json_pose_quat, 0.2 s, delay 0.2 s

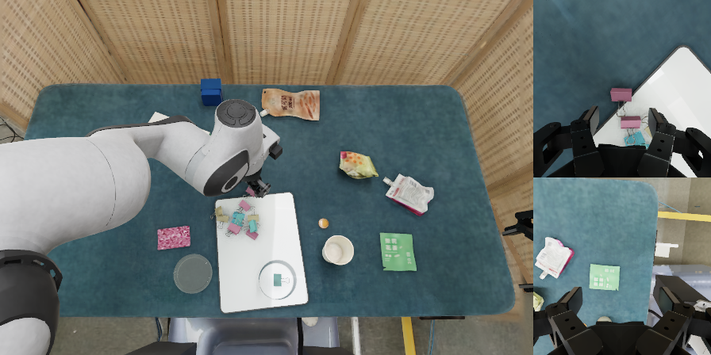R 299 -485 302, 0 0 -100, -100 -8 0, 85. L 500 11 72, -6 -4 -100, -65 -76 7, 56. Camera 218 -25 869, 36 -1 -93, 3 -100 2
{"right": {"position": [0.299, -0.485, 0.302], "rotation": [0.001, -0.735, 0.678, 0.002], "gripper": 0.085}, "left": {"position": [0.500, 0.011, 0.072], "rotation": [0.031, 0.937, -0.347, -0.018], "gripper": 0.056}}

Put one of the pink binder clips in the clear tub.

{"right": {"position": [0.299, -0.485, 0.303]}, "left": {"position": [0.510, 0.007, 0.078], "rotation": [0.029, 0.938, -0.346, -0.011]}}
